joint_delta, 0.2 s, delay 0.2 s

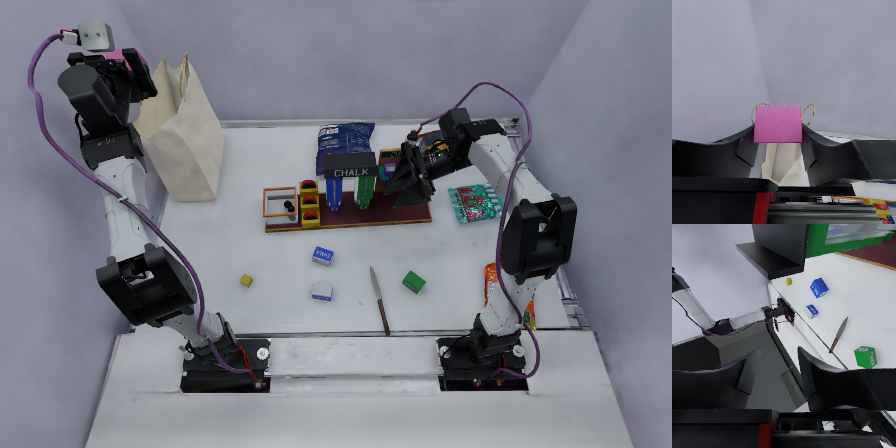R joints 10 106 95 -69 -62 13, 303 -90 249, -9 88 -46, 1 -46 -89, 59. L joints 22 90 94 0 14 0, 481 459 457, 99 14 7, 14 -99 -2, 57. Camera -171 40 954, 49 0 -87, -1 -100 0

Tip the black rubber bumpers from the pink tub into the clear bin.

R500500500500500500499 L529588558476624525487
